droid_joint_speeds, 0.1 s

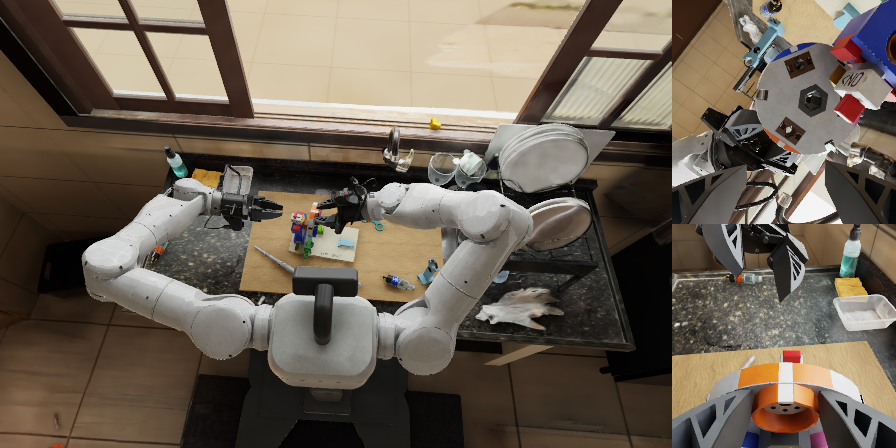R joints 45 -63 -67 -113 106 -21 26, 381 46 211, 10 88 -47, 99 -12 -2, 34. L joints 153 19 -128 -93 80 -13 70, 377 165 229, 2 -98 -19, 78 13 -61, 55. Camera -178 -25 1209, 47 2 -88, 6 -100 1

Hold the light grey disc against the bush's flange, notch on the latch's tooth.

[-0.05, -0.07, -0.03, 0.00, -0.08, -0.02, -0.11, 1.00, 0.00, 0.00, 0.00, 0.00, 0.00, 0.00, 0.00, 0.40]
